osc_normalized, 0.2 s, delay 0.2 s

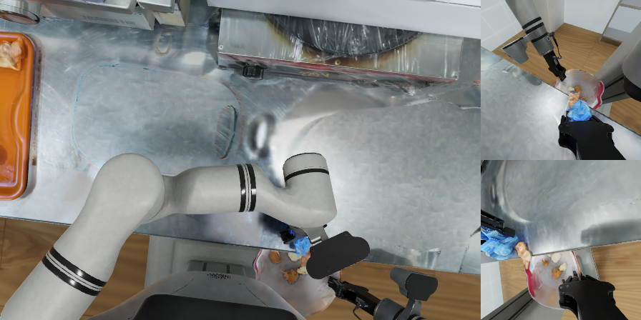R 10 -268 -62, 9 49 -87, -16 -86 -49, 4. L 127 -160 34, -37 -21 -91, -50 87 0, 37. Camera 278 15 808, -2 -4 -100, 12 -99 4

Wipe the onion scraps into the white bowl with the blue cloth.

[-0.002, -0.001, 0.004, 0.000, 0.001, 0.004, 1.00, -0.137, -0.074, 0.023, -0.048, 0.067, 0.022, 1.00]
